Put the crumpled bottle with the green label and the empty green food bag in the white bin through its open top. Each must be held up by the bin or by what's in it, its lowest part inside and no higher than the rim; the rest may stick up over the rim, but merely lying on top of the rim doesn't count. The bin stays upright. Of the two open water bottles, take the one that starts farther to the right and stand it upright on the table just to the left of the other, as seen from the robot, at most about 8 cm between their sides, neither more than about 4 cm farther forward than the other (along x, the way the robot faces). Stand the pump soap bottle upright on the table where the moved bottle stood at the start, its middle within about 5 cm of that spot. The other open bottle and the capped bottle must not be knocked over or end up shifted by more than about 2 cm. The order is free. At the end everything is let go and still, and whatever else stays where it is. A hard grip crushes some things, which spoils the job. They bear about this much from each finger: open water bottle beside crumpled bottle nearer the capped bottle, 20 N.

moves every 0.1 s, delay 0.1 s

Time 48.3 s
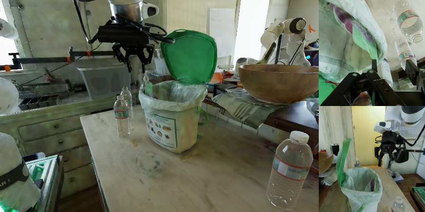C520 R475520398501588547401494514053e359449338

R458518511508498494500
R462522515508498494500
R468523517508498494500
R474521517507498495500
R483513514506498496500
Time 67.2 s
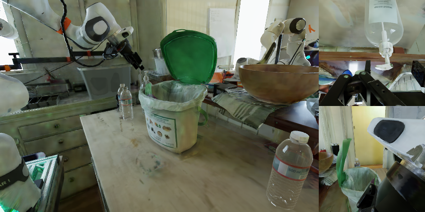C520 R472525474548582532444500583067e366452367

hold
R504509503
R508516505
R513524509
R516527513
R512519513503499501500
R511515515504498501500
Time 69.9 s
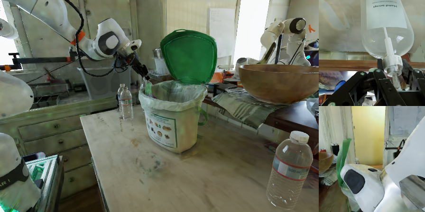C520 R480539480547582532444500583033e376454375

R500502498
R500502498
R500498498
R500493498
R500490498
R500486499
R499486500
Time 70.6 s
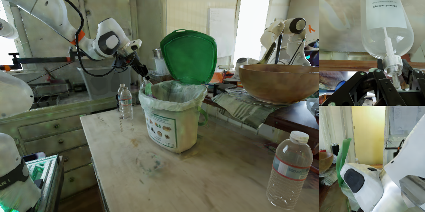C520 R480539479547582532444500583033e376454375

R499487502
R499489502
R499491501
R499491501
R499491501
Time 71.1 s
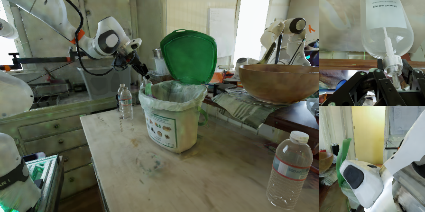C520 R480538479547582532444500583033e375454375

R499492501
R500495501
R501498500
hold
hold
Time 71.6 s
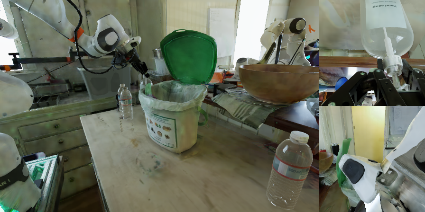C520 R480536479547582532444500583033e375453374

hold
hold
hold
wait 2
R500501490501502500490
R499502481
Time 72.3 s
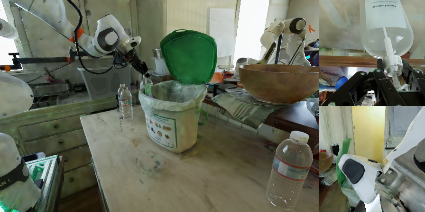C520 R480535479548582531444501583033e374453373

R496504467501504500490
R492507459501505501490
R490508464501504501490
R489508462501505500490
R489507459502505500490
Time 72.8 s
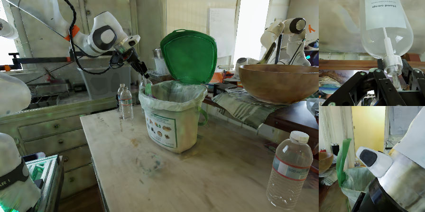C520 R480535466548583528448501585033e370451367

R490505458502506499490
R488503454502506498490
R485501452501505497490
R484499453501505496490
R481498451501505495490
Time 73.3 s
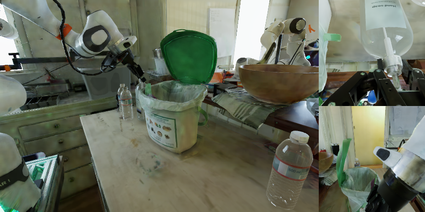C520 R476537452548584526454499589033e362451360

R477498450500505495490
R477498451500505496490
R474498450500505496490
R472499448500505497490
R472499450500504497490
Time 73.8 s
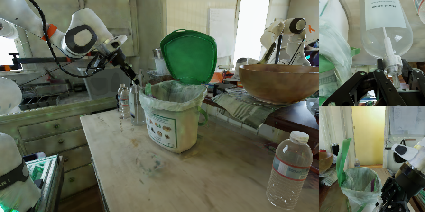C520 R469537438551583523460499592033e348455353

R473499448500504497490
R475499450500504497490
R479500455500504498490
R483500459500503498490
R486501465501503498490
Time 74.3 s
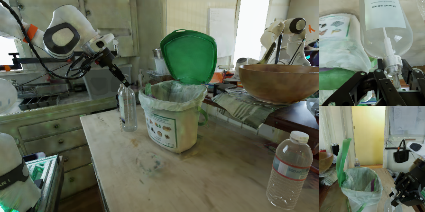C520 R461537424553583519465500594033e334461344

R488502469
R490503474
R491504478501501499490
R493504481
R493504483
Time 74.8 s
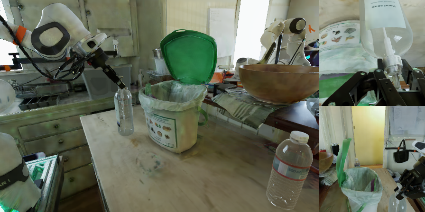C520 R459537416554582518468501595033e328466339

R494504485
R494506488
R495509491
R496509492
R497507494
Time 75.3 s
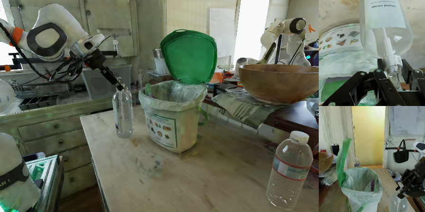C520 R458538414554583517468501595033e326468337

R498504495
R499503496
R499503496
R499503496
R499502496
